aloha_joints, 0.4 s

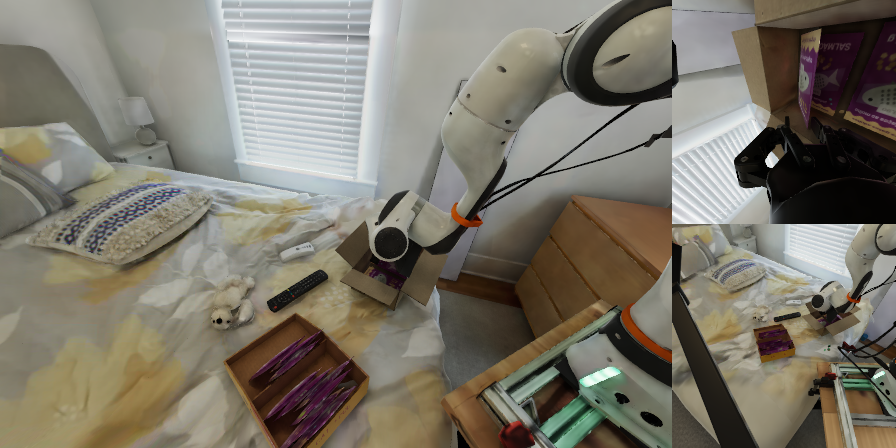R joints 36 38 -7 -122 -95 137 81, 565 172 86, 64 -46 -62, -30 60 -74, 43. Camera 26 615 624, 74 -36 -56, -42 -91 4
[0.629, 0.662, -0.116, -2.122, -1.657, 2.397, 1.417, 0.49]

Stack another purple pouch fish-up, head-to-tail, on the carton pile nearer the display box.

[0.643, 0.334, -0.079, -2.299, -1.483, 2.461, 1.117, 0.49]
